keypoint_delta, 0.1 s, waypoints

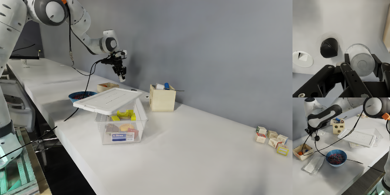R -181 220 1125, 23 95 21, -77 5 63, 39. Camera 367, 2 32 95, 100 -6 0

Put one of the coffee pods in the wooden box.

R464511546462503524522499475
